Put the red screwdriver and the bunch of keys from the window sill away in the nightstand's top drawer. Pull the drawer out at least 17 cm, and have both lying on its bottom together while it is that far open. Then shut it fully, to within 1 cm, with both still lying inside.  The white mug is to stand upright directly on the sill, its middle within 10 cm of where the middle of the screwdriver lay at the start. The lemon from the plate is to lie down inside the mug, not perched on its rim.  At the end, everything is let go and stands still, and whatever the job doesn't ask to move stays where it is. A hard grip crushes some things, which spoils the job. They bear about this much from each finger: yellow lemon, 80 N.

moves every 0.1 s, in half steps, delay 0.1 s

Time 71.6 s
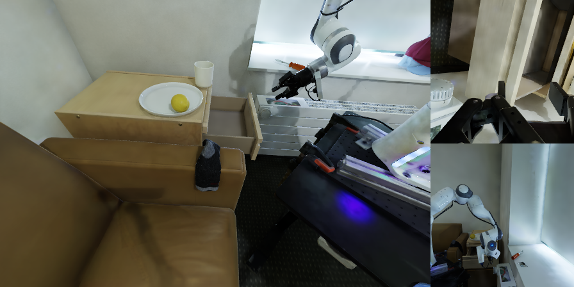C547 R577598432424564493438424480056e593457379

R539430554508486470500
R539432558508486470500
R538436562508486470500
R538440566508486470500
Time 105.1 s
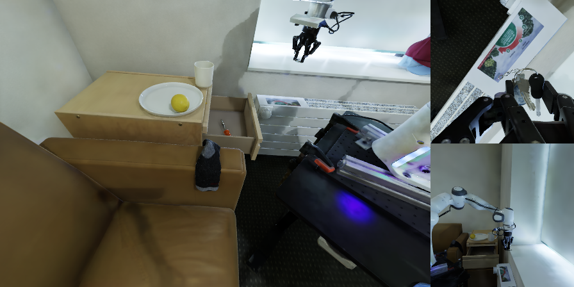C547 R606573469498600498440501580039e572464365

R433488442510472505490
R433488442510472505490
R435486444510474505490
R435486446510474505490
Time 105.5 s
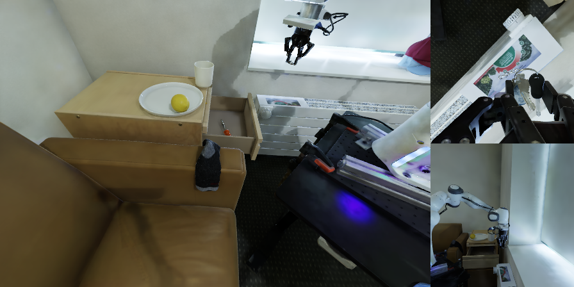C547 R594573460498600498430500572039e567460355

R437486446510474507490
R435488450510474507490
R435488452510474507490
R430490456510474507490
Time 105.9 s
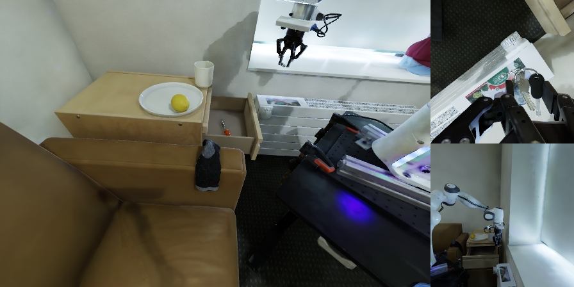C547 R582573451497600498422499562039e565457346

R428494460510472507490
R426498466510472507490
R424504469510474507490
R421508475510474509490
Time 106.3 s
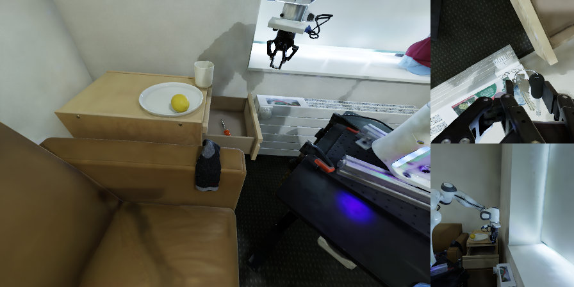C547 R569574444497600498414498551039e563455339

R421512481510474509490
R419514487510474509490
R414514495510474509490
R410516505510472509490
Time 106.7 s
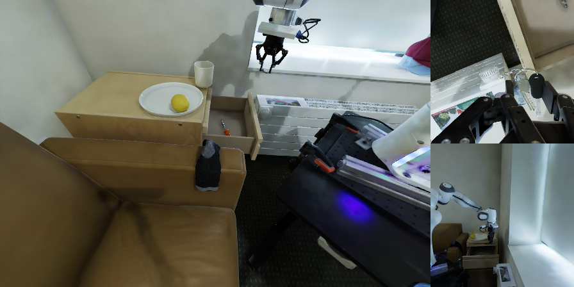C547 R556577438496600498408497539039e562455335

R409518511510472509490
R411524515510474507490
R415530519510476507490
R420544523510476505490
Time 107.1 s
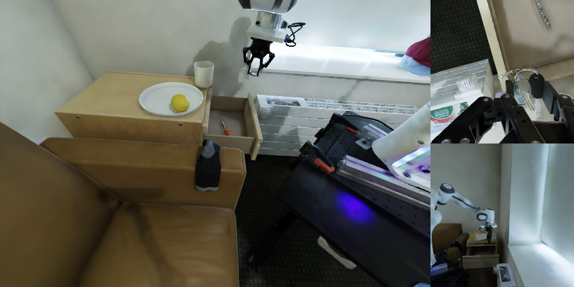C547 R542580435493600497404494527039e560457334

R426556528510478503490
R436572532510480503490
R444584533510482503490
R456594535510486503490
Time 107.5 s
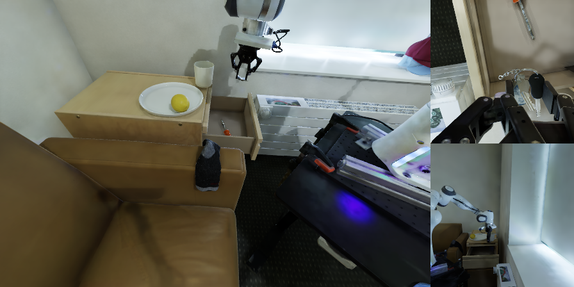C547 R530587433492600497402492517039e558463335

R464600536508490500490
R474606537508492500490
R480608537508494500490
R486612535508496502490
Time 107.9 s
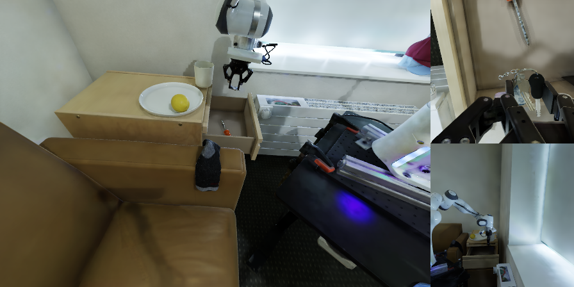C547 R525600434492600497401493513039e555472339

R490612533508498502490
R492614534510498503490
R492614534510498501490
R494614532508498500490
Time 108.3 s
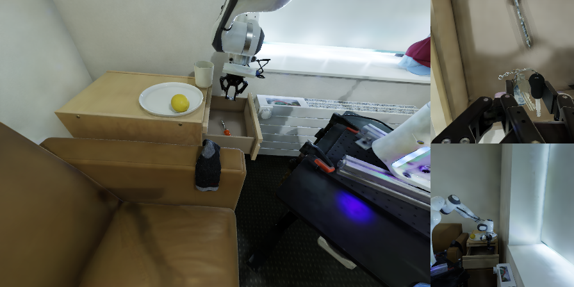C547 R522615434492600497401492513039e553482343

R498610532508498500490
R502586532508500502490
R504576532508500502490
R506568530508500502490
